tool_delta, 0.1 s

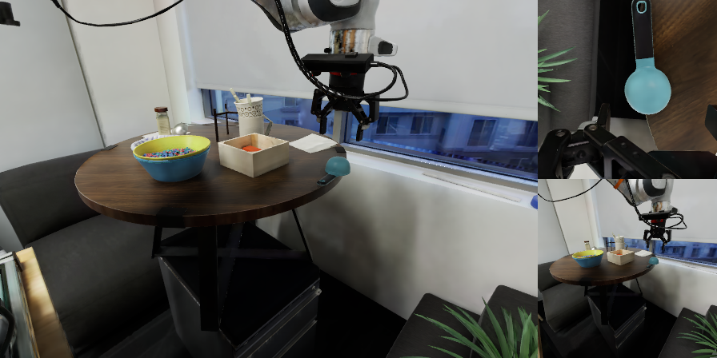R 162 174 598, -2 100 -1, -77 -1 64, 87. Camera 262, -1 42 91, 100 2 0

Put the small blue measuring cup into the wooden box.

R494503539501498501500
